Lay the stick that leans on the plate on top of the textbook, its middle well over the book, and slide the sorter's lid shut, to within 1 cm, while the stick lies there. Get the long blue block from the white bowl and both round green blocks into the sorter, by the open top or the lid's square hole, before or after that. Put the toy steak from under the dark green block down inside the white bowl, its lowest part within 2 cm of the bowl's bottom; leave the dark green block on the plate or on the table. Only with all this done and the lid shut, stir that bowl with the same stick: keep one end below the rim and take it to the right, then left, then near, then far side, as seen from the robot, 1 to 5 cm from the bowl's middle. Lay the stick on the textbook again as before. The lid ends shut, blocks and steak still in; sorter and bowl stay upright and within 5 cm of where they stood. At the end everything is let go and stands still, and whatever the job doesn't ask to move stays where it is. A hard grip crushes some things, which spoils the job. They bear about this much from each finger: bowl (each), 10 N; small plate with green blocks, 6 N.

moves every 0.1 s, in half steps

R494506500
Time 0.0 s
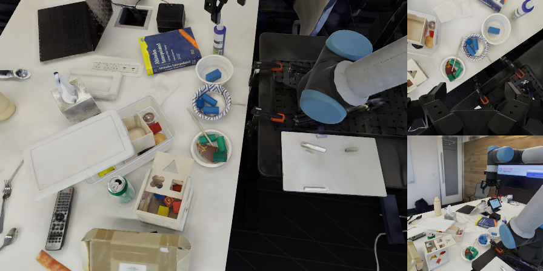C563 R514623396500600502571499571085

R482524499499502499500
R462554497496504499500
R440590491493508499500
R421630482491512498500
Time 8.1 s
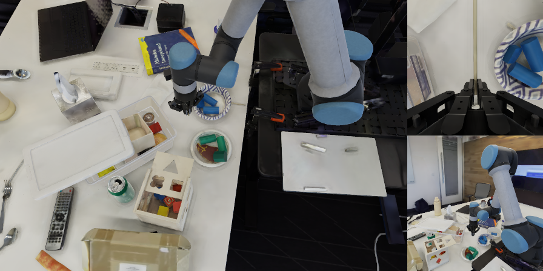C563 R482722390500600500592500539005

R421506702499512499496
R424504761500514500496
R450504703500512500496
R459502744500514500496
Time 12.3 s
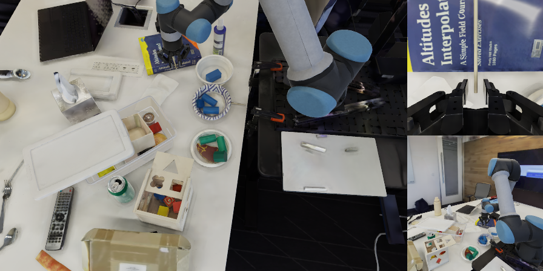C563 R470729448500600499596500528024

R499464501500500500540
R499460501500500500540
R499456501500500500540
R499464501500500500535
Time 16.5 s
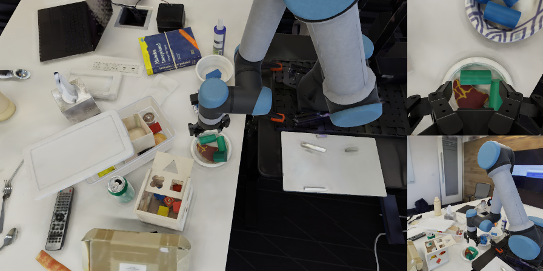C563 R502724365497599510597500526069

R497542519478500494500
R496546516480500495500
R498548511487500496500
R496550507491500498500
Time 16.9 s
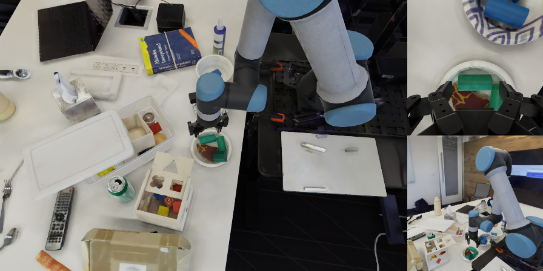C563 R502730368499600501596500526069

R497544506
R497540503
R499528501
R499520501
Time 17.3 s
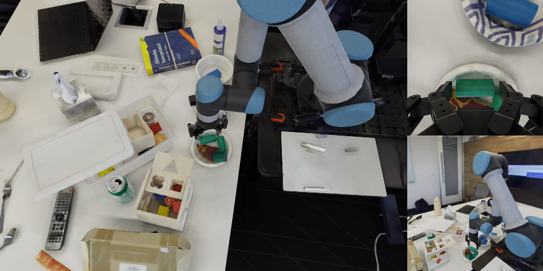C563 R502734368500600500596500526069

R499512501
R499508501
R497506500
R497504500
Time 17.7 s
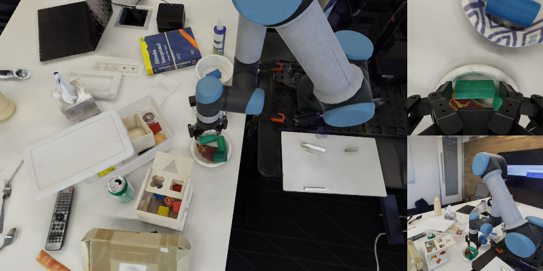C563 R502735368500600500596500526069

hold
hold
hold
R500500500500500500460
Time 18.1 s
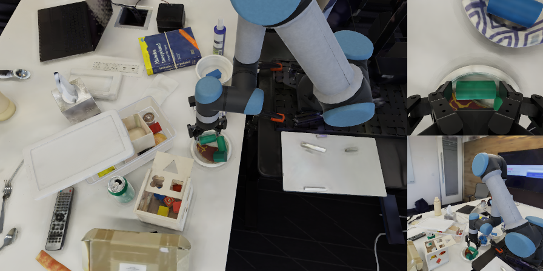C563 R501735368500600500597500526069

R503500500500500500460
R503500500500500500460
hold
R503500500500500500460
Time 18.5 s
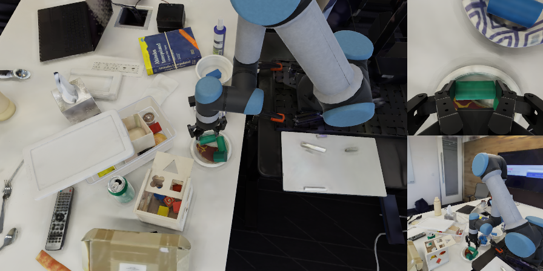C563 R501735368500600500597500526057

R503500500500500500460
R503500500500500500460
R503500500500500500460
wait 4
R500488500
R500476500
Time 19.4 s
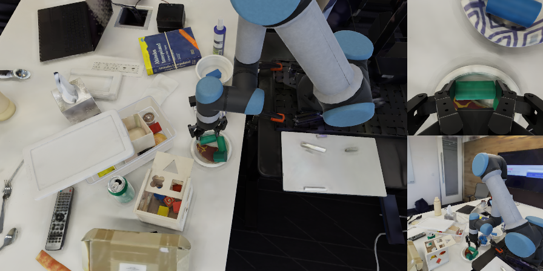C563 R502735368500600500597500526057

R500464500
R497456500
R497450500
R497448500
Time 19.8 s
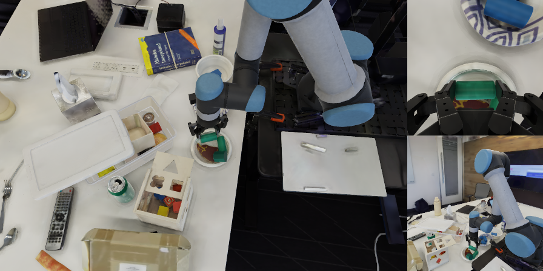C563 R502731368500600500597500526057

R497446500
R494446500
R494456500
R494456500
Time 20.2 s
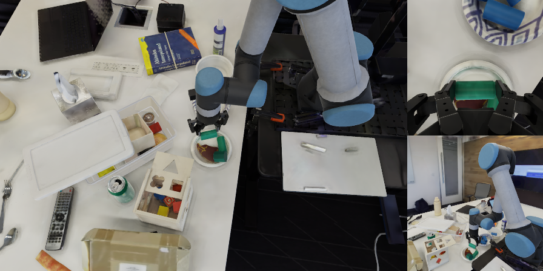C563 R502725368500600500597500526057

R497456500
R497452500
R497450500
R497448500
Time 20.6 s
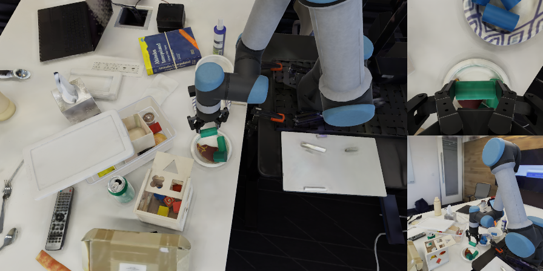C563 R502721368500600500597500526057

R497446500
R497446500
R497446500
R496456499
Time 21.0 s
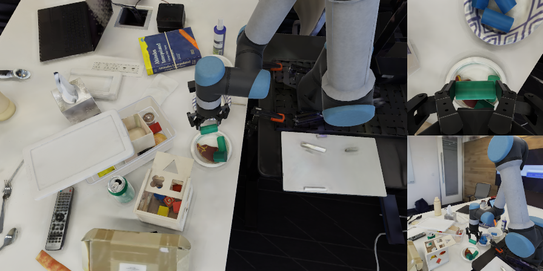C563 R502715368500600500597500526057

R494456500
R494456500
R493452502
R493448502
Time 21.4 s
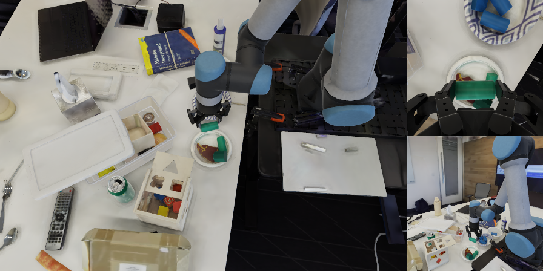C563 R503710368501600500597500526057

R492446500
R492444500
R492444500
R492444500
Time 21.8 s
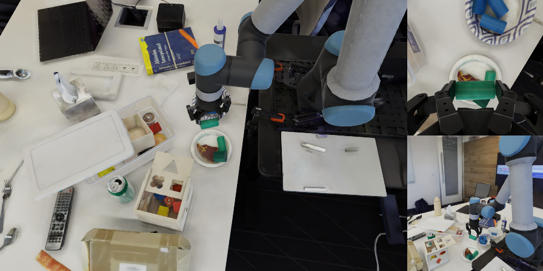C563 R502705368501600500597499526057

R493454499
R494466500
R494478500
R494484500
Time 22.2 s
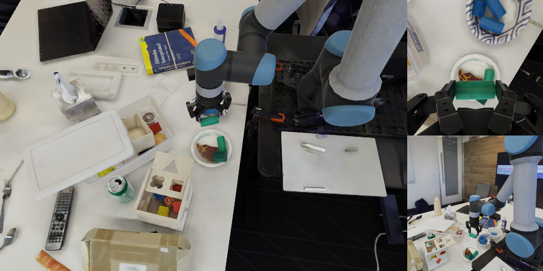C563 R503700368501600500597499526057

R492490500
R492492500
R492492500
R494494500
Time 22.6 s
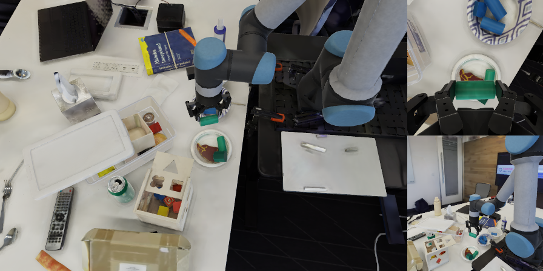C563 R502699368500600500597500526057

R497496500
hold
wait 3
R497502494
R484500485500504500490
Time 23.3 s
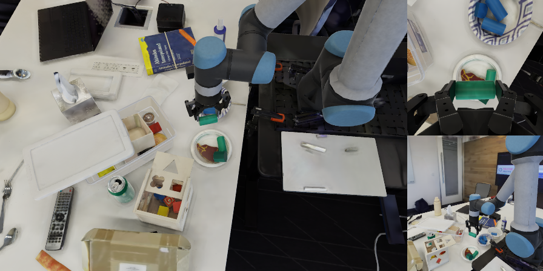C563 R501699368499600500597501526057

R462498468500510500490
R437496445499518499490
R414494419500524497490
R396492391500530497490
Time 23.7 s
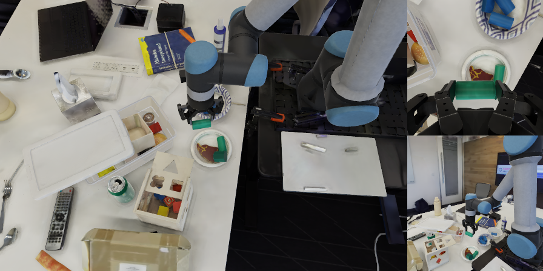C563 R495698362499600500598501520057

R383492364500536497490
R381492337500540500490
R383494314500542500490
R392498295500542500490
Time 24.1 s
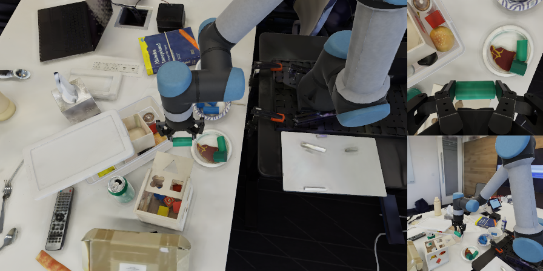C563 R482697347500600500600500506057

R407500285500542500490
R422504283501540499490
R441506292501538499490
R457506309501534499490
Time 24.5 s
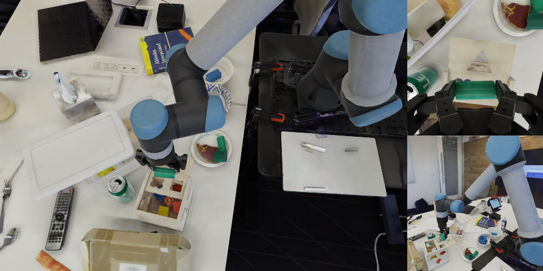C563 R470696319499600500599501487057

R473508340501528499490
R485508380501520499490
R492508422500512500490
R497508456500508500490
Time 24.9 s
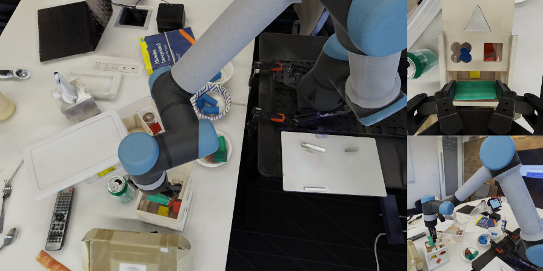C563 R467696303499600500598501478057

R499506477
R501506490
R501506496
R501506499
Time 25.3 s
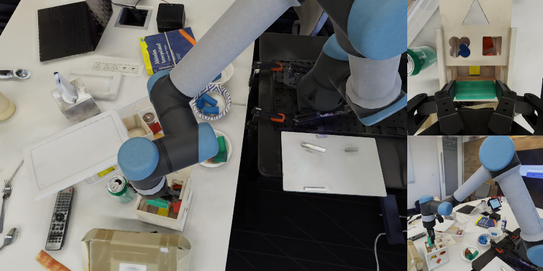C563 R467696301499600500597501476057

R500506500
R500504500
hold
hold
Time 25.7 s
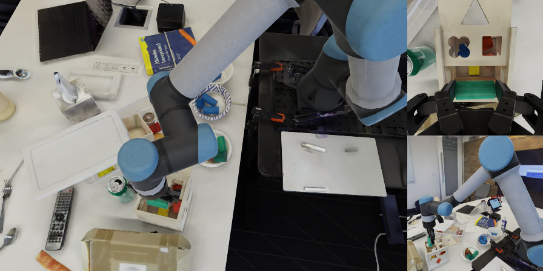C563 R467697301499600500597501476057

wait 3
R498510496
R498520493
R497530492
R497536492
R498540493
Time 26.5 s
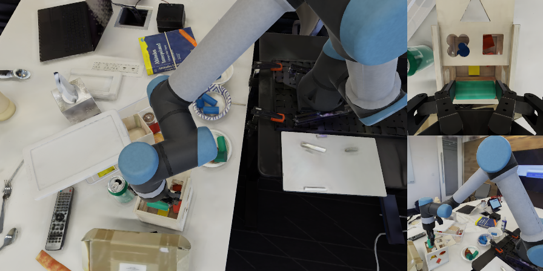C563 R467700300500600500597500476057

R498542496
R500544497
R500546500
R501548501
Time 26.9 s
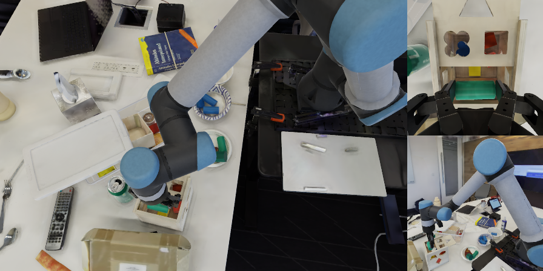C563 R466704299499600500597501476057

R503548500
R504548501
R504548501
R504542501
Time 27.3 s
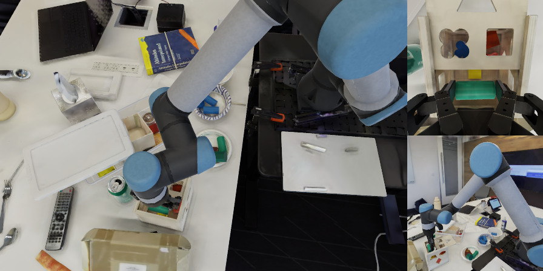C563 R466710299499600500597501476057

R504536501
R504526501500500497514
R504518501500500497508
R504512501501500499508
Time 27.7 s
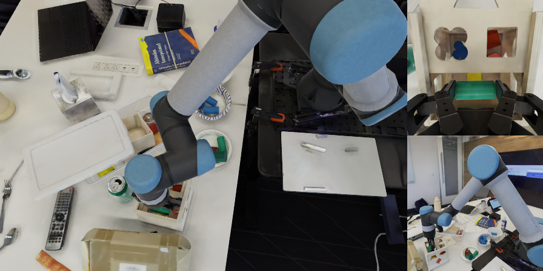C563 R466714299500600500597500476057

R503506503500500500508
R501504501500500500508
hold
hold
